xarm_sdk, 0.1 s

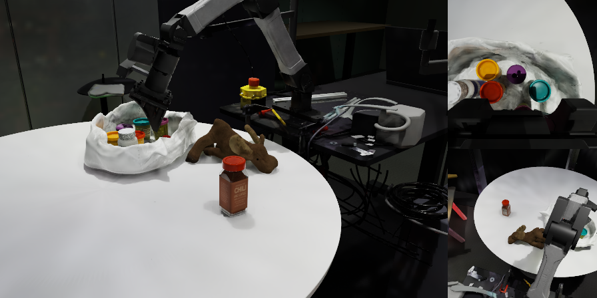R 452 -88 60, 33 -26 -91, -59 -81 1, 47. Camera 918 874 414, -54 -76 -37, -82 58 0
arm.set_servo_cartesian([452.0, -87.7, 60.2, 179.1, -24.8, -35.7])
arm.set_gripper_position(537)

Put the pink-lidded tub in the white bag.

arm.set_servo_cartesian([459.0, -89.2, 50.9, 179.7, -26.9, -37.5])
arm.set_gripper_position(33)
